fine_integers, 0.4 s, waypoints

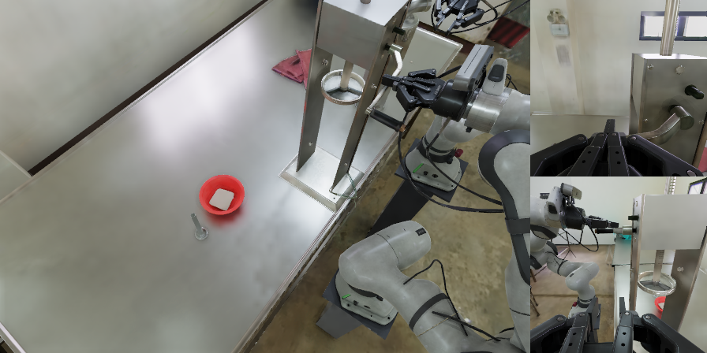R 168 -254 624, 7 96 -28, 100 -7 0, 30. L 194 90 678, 98 -4 -17, -4 -100 0, 0. Camera 86 706 1198, 31 -42 -85, -81 -58 -1
16843,-25377,62423,-14787,-13742,-11056,2996,19449,9011,67805,23836,-525,20024,0

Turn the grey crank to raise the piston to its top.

16842,-25377,62430,-14775,-13755,-11059,3011,19347,7407,62481,23867,-519,19996,0
